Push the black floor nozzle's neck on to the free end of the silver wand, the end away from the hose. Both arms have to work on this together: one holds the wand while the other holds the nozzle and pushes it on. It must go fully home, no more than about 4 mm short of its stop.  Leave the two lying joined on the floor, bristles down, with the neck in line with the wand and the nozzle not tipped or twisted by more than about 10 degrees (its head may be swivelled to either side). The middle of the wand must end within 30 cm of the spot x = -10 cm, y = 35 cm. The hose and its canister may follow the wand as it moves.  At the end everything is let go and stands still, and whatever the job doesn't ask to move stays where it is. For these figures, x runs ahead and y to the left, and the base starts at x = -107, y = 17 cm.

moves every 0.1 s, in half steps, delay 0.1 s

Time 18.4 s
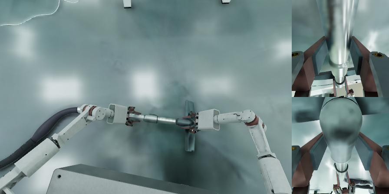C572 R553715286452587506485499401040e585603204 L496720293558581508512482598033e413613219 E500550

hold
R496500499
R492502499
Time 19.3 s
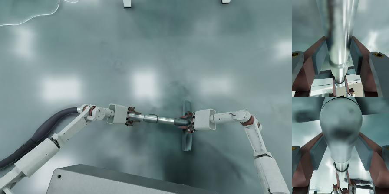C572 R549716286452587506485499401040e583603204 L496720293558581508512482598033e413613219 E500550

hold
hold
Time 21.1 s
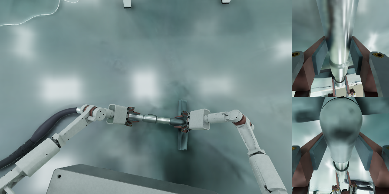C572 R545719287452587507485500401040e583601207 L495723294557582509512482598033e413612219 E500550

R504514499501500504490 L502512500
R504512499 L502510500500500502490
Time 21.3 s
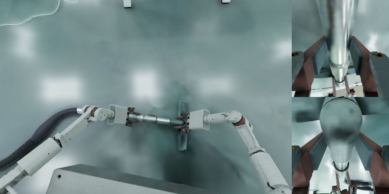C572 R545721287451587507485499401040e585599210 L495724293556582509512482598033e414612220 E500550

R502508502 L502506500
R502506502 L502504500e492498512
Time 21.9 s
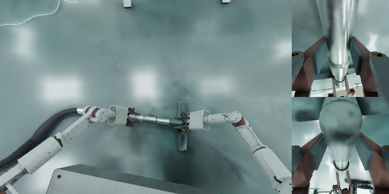C572 R545723287450586507485499401040e589596215 L495725293556583509512481598033e413612221 E500550

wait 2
R500500500500500502528 L500500500500500502531
R500500500500500502528 L500500500500500502531
R498498500498500500525 L502498500500500500527
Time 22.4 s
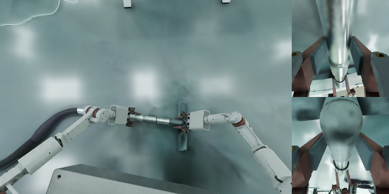C572 R545723287449586507486500401050e589595215 L496725294555583509512481597044e414612221 E500550

R500500498500500500508 L498502500500500500509
Re494508491
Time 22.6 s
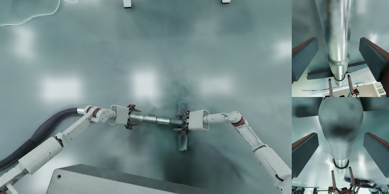C572 R544722288449586507486500401066e589595216 L496725294556583509512481597062e414612221 E500550

R497504494
R498498502
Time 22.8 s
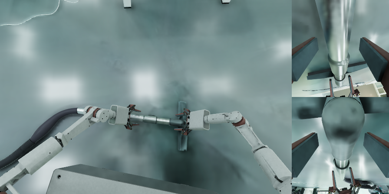C572 R544722287449585507486499401066e589595215 L496725294556583509512481597062e414612221 E500550

R510486500500500500511 L491488498500500500516
R516474497500500500511 L483476497500500500516
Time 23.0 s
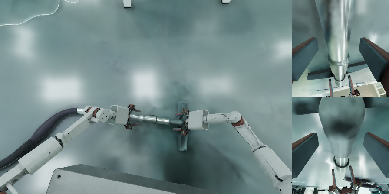C572 R544721288448585507486500401068e588596214 L496724294556583509512481597064e413612221 E500550

R525462491500500498508 L471460495500500500512
R535448492 L462446493
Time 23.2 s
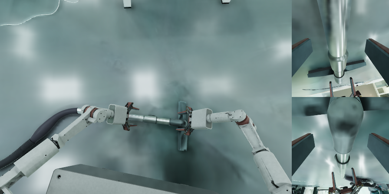C572 R546717288448585507486500401076e585600209 L494721294556583509512481597077e410613218 E500550

R540446495 L458446492
R541448492 L460446493
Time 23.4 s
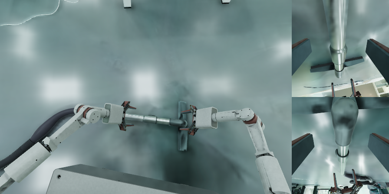C572 R550711287448585507486500401077e582603203 L490715293556583509512481597078e405614214 E500550

R537458493e505516471 L466454494
R531468494e510512478 L473464495
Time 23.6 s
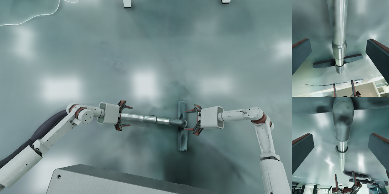C572 R552705287448585507486500401077e581605200 L486709292556583509512481597078e401615211 E500550

R527480493 L481476495
R524488498 L486484499
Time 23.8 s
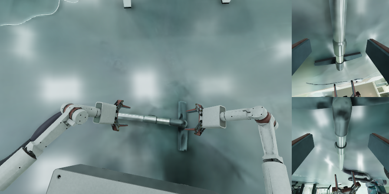C572 R553701286448585507487500401077e581606198 L484705292556583509512481597078e398616210 E500550

R516498497 L494494499
R512504498
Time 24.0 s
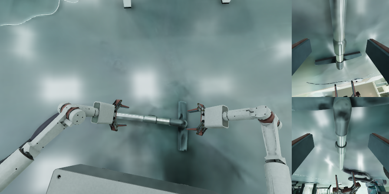C572 R554700286448585507487500401077e581606198 L483704291556583509513481597078e397616209 E500550

R510504498
R510504498
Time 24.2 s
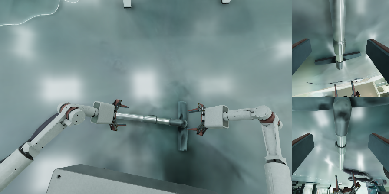C572 R554700286448585507487500401077e581606198 L483704292556583509512481597078e397616209 E500550

R506502499
R504502499
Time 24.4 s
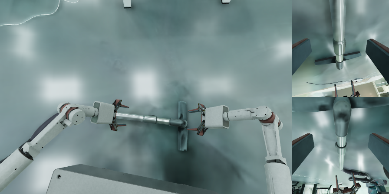C572 R555700286448585507487500401077e581606198 L483704292556583509512481597078e397616209 E500550

hold
hold
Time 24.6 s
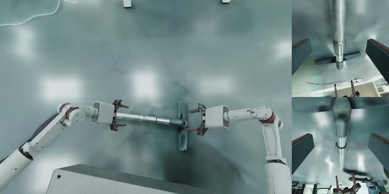C572 R555700286448585507487500401077e581606198 L483704292556583509512481597078e397616209 E500550

hold
hold
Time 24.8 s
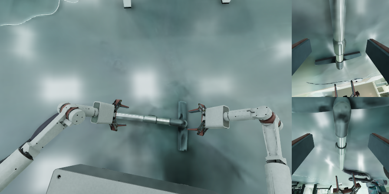C572 R555700286448585507487500401077e581606198 L483704291556583509512481597078e397616209 E500550

hold
hold
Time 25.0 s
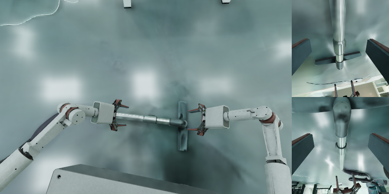C572 R555700286448585507487500401077e581606198 L483704291556583509512481597078e397616209 E500550

hold
hold
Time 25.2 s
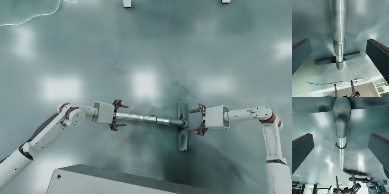C572 R555700286449585507487500401077e581606198 L483704291556583509512481597078e397616209 E500550

hold
hold
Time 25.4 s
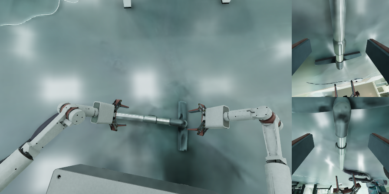C572 R555700286449585507487500401077e581606198 L483704291556583509512481597078e397616209 E500550

hold
hold
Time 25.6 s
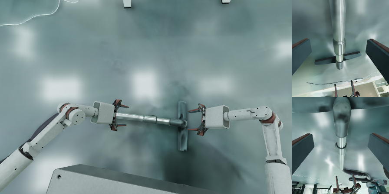C572 R555700286449585507487500401077e581606198 L483704291556583509512481597078e397616209 E500550

done
